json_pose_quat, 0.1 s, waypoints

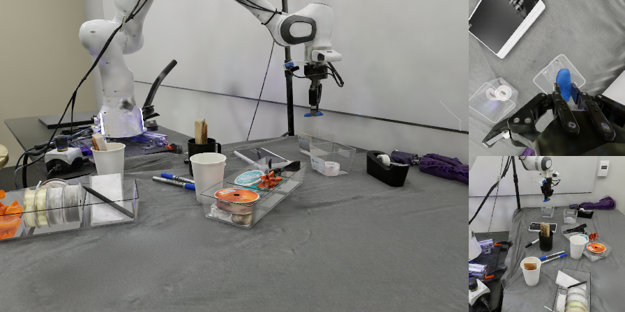R 460 517 153, -1 2 -100, -51 86 2, 23. Camera 1236 -448 353, -75 59 -29, 62 79 0
{"arm": {"position": [0.460, 0.517, 0.153], "rotation": [0.002, 0.267, -0.964, -0.009], "gripper": 0.023}}

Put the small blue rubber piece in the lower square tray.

{"arm": {"position": [0.470, 0.522, 0.130], "rotation": [0.002, 0.261, -0.965, 0.002], "gripper": 0.009}}
